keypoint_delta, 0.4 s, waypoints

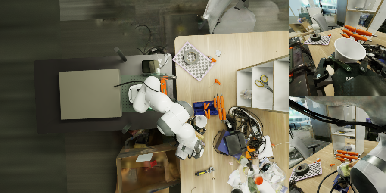R 357 1791 -189, 50 45 74, 83 0 -56, 80. Camera 1996, -4 100 -1, 100 4 0

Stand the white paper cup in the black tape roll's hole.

R488486565477505501486505517
